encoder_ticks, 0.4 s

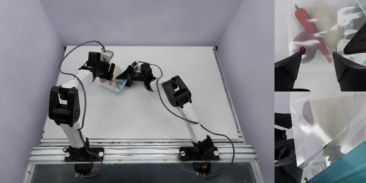R joints 31 149 97 41 -46 83, 444 139 61, 21 97 -14, -4 -14 -99, 50. L joints -9 104 74 -16 10 10, 458 208 104, 63 -28 -72, -40 -92 1, 65. Camera -170 29 967, 50 -1 -86, -1 -100 0
2406,3746,3155,2514,1530,2989,50,1943,3234,2885,1862,2163,2167,65

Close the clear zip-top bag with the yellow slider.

2411,3734,3144,2511,1511,2983,46,1936,3229,2882,1846,2168,2160,65
